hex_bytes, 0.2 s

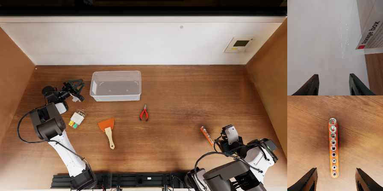R 405 795 161, -23 82 52, 92 1 38, 45. L -375 779 505, 74 0 68, 0 100 0, 35. Camera 896, 1 88 47, 100 -1 0

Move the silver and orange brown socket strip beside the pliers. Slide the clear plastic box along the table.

80180980B81080880089C7FB7F6805806802808A2C
